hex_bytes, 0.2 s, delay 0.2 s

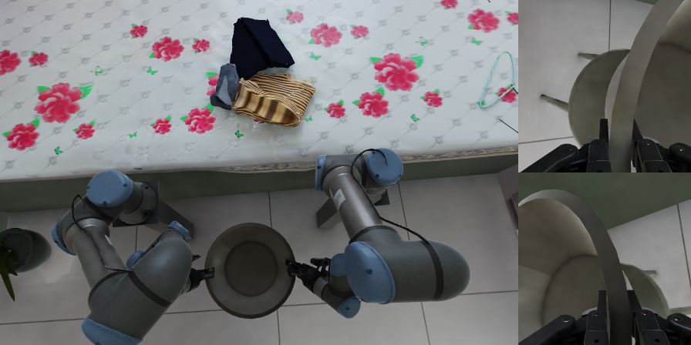R 109 1283 49, -54 69 47, 80 59 5, 19. L -211 1285 18, 39 89 23, 91 -41 8, 18. Camera 1106, -1 95 32, 100 1 0

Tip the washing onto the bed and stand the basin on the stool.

7B783987A8067F87F8FEA7D57A48798038057F1FFE
